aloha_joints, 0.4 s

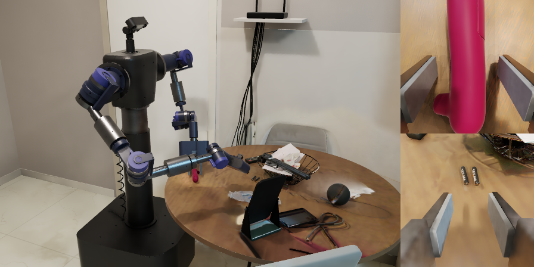R joints 141 -59 -138 -75 80 49 -31, 576 -62 94, 28 73 -62, 93 -38 -2, 31. L joints 70 96 -34 -98 -10 82 -9, 308 -35 23, 20 -45 -87, -92 -40 0, 52. Camera 937 -1678 887, -32 88 -34, 94 34 0
[1.226, 1.672, -0.601, -1.713, -0.167, 1.440, -0.159, 0.58, 2.454, -1.023, -2.404, -1.305, 1.403, 0.860, -0.549, 0.35]

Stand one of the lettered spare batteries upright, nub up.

[1.201, 1.698, -0.632, -1.900, -0.143, 1.703, -0.327, 0.58, 2.532, -1.231, -2.405, -0.789, 1.821, 0.939, -1.146, 0.32]
